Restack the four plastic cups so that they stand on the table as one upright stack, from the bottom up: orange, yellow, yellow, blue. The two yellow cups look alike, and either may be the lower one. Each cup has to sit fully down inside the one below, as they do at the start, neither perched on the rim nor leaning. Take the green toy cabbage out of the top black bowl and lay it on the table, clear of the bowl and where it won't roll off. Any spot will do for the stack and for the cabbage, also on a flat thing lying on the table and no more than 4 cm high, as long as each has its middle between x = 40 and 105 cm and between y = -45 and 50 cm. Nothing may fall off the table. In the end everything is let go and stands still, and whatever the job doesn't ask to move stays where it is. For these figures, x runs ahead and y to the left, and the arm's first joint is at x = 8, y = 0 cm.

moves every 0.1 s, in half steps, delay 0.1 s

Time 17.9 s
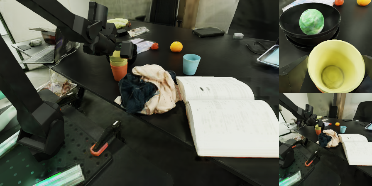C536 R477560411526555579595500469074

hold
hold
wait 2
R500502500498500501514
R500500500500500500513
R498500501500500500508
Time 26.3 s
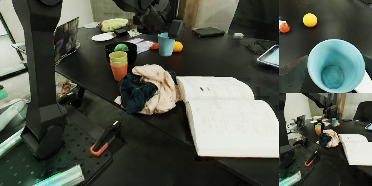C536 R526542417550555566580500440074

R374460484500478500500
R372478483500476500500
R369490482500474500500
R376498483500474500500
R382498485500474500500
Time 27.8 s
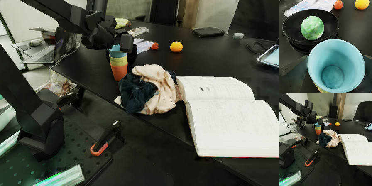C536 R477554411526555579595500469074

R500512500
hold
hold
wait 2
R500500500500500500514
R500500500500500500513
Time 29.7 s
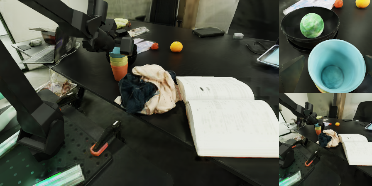C536 R477556411526555579595500469086

R489470470498498501500
R483460462
R482458488491496504500
R483468516485494505500
R486482561475492507500
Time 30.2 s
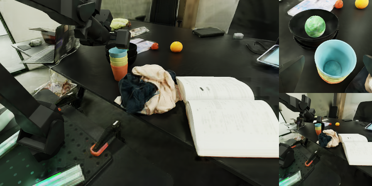C536 R474548406524559577596500470086

R487494593469490509500
R488502615465490509500
R489508621462490508500
R492520604468492508500
R495530588476494506500
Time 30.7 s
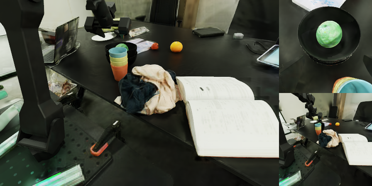C536 R471548431513580559598500478086

R500532555486498504500
R500526529494500501500
R500514509
R500504504
hold
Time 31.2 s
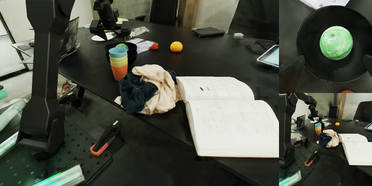C536 R471555441510585551598501480086

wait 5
R502508505
R507518510
R517532519500502500500
R521542528
R519544527
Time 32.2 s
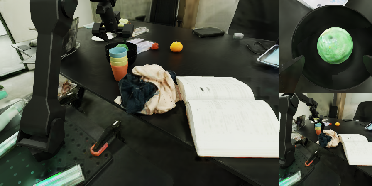C536 R473559444511585551598501479086

R511540524
R507536521
R506534524
R505530520
R503524516
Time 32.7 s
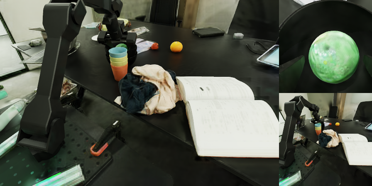C536 R475569449511585551598500478086

R501514508500502500495
R501504502500502500495
R502500499500500500490
R502500499500500500490
R498498501500500500490
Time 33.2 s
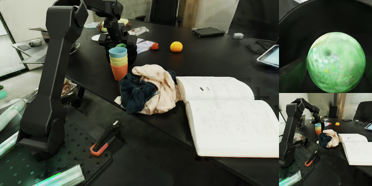C536 R475572451511585551598501478072

R500498500500500500490
R502498499500500500490
R500500500500500500490
R498498501500500500490
R500496500500500500495
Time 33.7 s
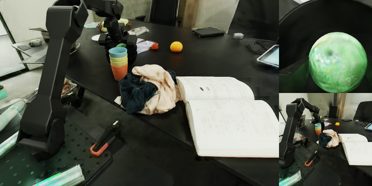C536 R475572451511585551598501478066

R500500500500500500495
R500502500500500500495
R500500500500500500505
R502490499
R504478500502500499500
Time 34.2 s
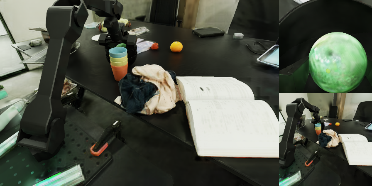C536 R475571451511585551598501478066

R510450498505502498500
R511430495508502499500
R513418494508502499500
R513422494506504499500
R509444496
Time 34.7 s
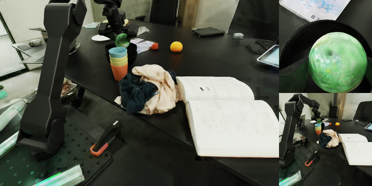C536 R478557450513583555597500476066

R505462498504502498500
R502486499
hold
hold
hold
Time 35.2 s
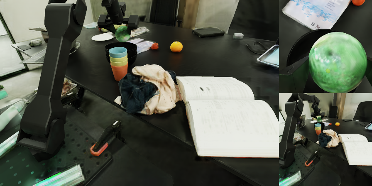C536 R479550450514581556597500476066

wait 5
R514500496502502499500
R525500493503504501500
R559498485504512500500
R585496479505518498500
R612498472507522497500
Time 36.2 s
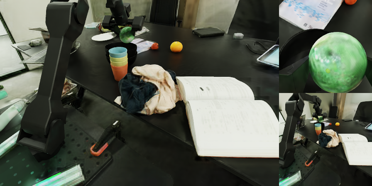C536 R487551448517581557595501470066

R626498468509524496500
R632502467509526496500
R629504466507526497500
R607528474502520499500
R588552480496516502500
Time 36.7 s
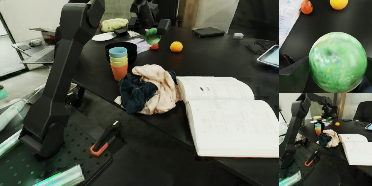C536 R519552440532576556587500450066

R551574490492508506500
R524590496488504508500
R505592502486500508500
R503590501484500509500
R501564502490500507500
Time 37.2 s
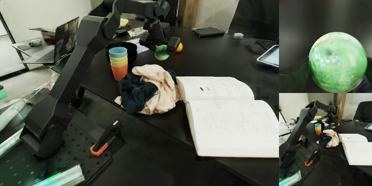C536 R528572437531583547584500445066

R499542503495500504500
R499528503
R501522502
R498514501
R498504501
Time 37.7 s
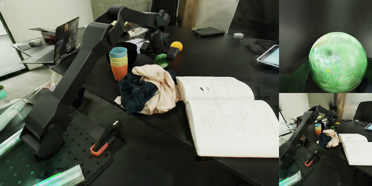C536 R528581437528585544584500445066

hold
hold
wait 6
R500500500500500500520
R500500500500500500520
R500502500500500500512
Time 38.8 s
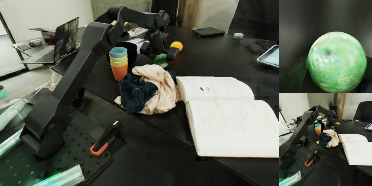C536 R528582437529585544584500445081

hold
hold
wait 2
R497486493
R492476486
R483448472
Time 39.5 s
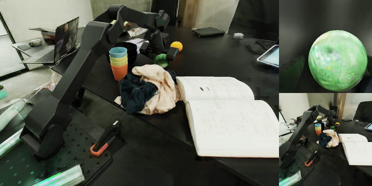C536 R528581436529585544584500445086

R475430465
R472418458
R469414455
R477436464
R485460476
